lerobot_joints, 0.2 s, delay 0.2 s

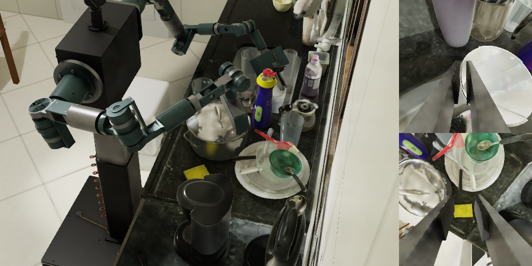R joints 16 73 2 -66 104 89 18, 577 -151 258, 11 20 -97, 55 -83 -11, 27. L joints -103 -65 105 -111 -41 65 8, 654 366 44, 62 -46 -64, -55 -83 6, 7. Torso joints 157. Base. Head 0 52. Camera 821 -1441 1510, -20 69 -70, 96 28 0
{"right_j1.pos": 16.1, "right_j2.pos": 73.5, "right_j3.pos": 2.1, "right_j4.pos": -65.5, "right_j5.pos": 103.8, "right_j6.pos": 89.1, "right_j7.pos": 17.5, "right_grip.pos": 34, "left_j1.pos": -102.5, "left_j2.pos": -64.7, "left_j3.pos": 104.6, "left_j4.pos": -110.8, "left_j5.pos": -41.0, "left_j6.pos": 65.2, "left_j7.pos": 8.0, "left_grip.pos": 8, "t1.pos": 157.3, "forward.pos": 0.0, "left.pos": 0.0, "turn_left.pos": 0.0, "pan.pos": 0.0, "tilt.pos": 52.0}

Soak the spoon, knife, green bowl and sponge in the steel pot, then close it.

{"right_j1.pos": 16.1, "right_j2.pos": 73.5, "right_j3.pos": 2.1, "right_j4.pos": -65.5, "right_j5.pos": 103.8, "right_j6.pos": 89.1, "right_j7.pos": 17.5, "right_grip.pos": 33, "left_j1.pos": -101.3, "left_j2.pos": -65.2, "left_j3.pos": 104.6, "left_j4.pos": -109.7, "left_j5.pos": -40.6, "left_j6.pos": 63.5, "left_j7.pos": 9.2, "left_grip.pos": 1, "t1.pos": 157.3, "forward.pos": 0.0, "left.pos": 0.0, "turn_left.pos": 0.0, "pan.pos": 0.0, "tilt.pos": 51.9}
